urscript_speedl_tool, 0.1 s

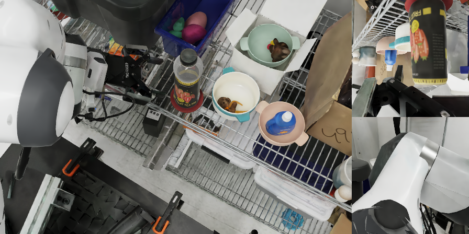R -31 978 502, 89 45 6, -6 -1 100, 88. Camera 1110, 0 93 38, 100 0 0

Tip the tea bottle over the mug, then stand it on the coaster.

speedl(in_tool([-0.004, -0.004, 0.000, 0.00, 0.00, 0.00]), a=5)
rq_move(0)
